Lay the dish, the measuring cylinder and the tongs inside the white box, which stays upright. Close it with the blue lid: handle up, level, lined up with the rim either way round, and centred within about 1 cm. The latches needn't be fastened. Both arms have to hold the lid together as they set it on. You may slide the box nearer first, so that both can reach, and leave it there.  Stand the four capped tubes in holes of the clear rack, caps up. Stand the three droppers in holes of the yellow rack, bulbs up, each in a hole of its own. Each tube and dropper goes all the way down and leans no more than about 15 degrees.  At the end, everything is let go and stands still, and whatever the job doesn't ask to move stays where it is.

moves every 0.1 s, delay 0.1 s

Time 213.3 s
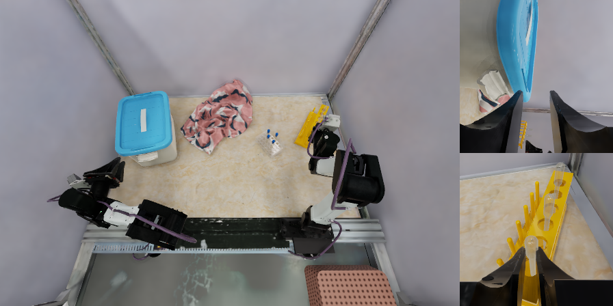C561 R596682384522512597598501478010 L391659332495507600501400507028

R498502497
R498502497
R498502498
R499501499
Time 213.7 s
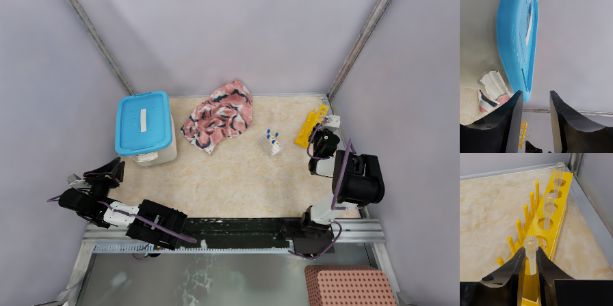C561 R596682384522511597598501478010 L391659332495507600501400507028

hold
hold
R500502499
R499502499
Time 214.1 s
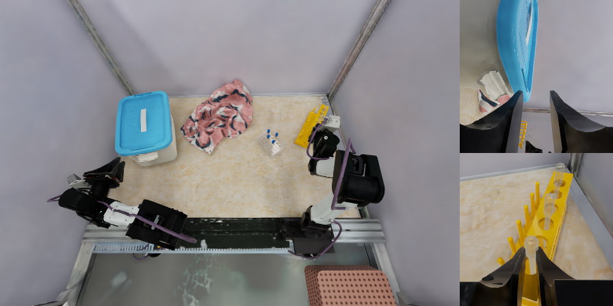C561 R596682384522511597598501478010 L391659332495507600501400507028

hold
hold
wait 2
R501500500500500500521
R501500500500500500521
